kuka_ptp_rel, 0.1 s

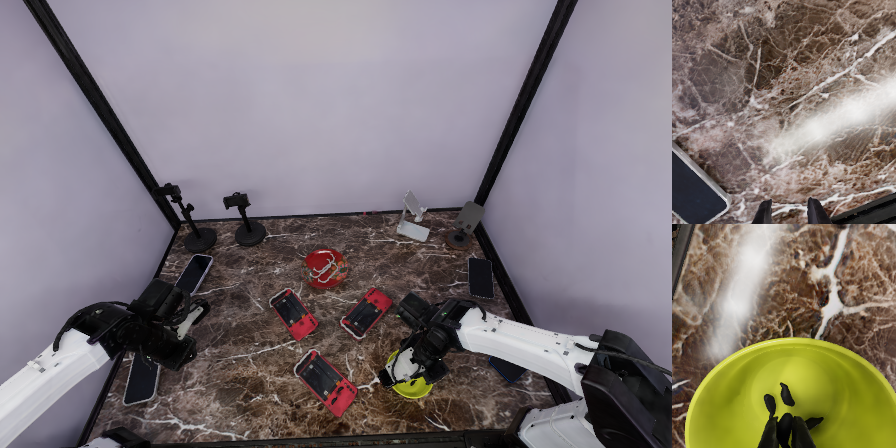R joints 45 85 49 -50 -15 -72, 155 -203 52, -13 23 -96, 91 41 -2, 8. L joints -22 67 55 -68 0 3, 194 317 132, 15 -7 -99, -43 -90 0, 24. Camera -63 -41 826, 68 0 -73, -3 -100 -3

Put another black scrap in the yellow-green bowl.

R: PTP_REL {A1 0.01, A2 0.06, A3 0.01, A4 0.06, A5 0.00, A6 0.02}
R: GRIP(0.0)
L: GRIP(24.7)
